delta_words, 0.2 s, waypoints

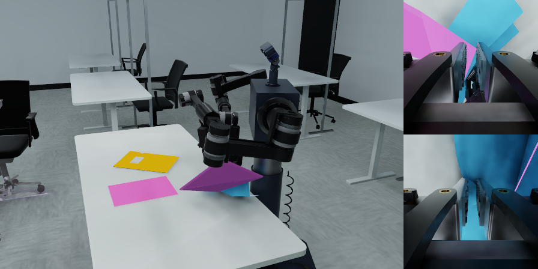R 139 836 1546, -5 100 -2, -84 -5 -55, 9. L 49 723 1548, 17 99 1, 38 -8 92, 11. Base. Head 0 36. Camera 860, 0 34 94, 100 0 0

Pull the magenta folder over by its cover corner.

R close 2 L right 0 tipaway 0 close 3 B500500500
